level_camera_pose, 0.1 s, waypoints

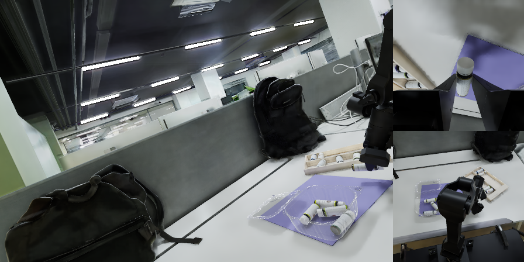R 446 340 659, -21 90 39, -72 12 -69, 20. Camera 398, -2 6 100, 93 38 0
R611585415479590539428512431020

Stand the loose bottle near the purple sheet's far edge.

R611582415479589541435519427014
